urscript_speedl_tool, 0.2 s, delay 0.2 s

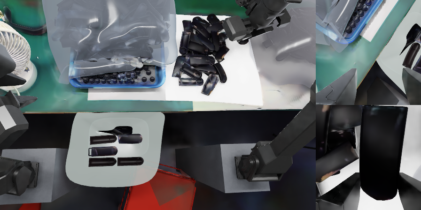R 321 518 349, 0 100 -3, 94 1 34, 27. L -206 367 111, 36 90 26, 59 -1 -80, 37. Camera 594, 10 97 24, 99 -10 0

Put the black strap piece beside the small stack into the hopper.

speedl(in_tool([-0.056, -0.245, 0.000, -0.01, 0.00, -0.62]), a=5) # right
rq_move(213) # right
speedl(in_tool([0.000, 0.000, 0.000, 0.00, 0.00, 0.00]), a=5) # left
rq_move(143) # left
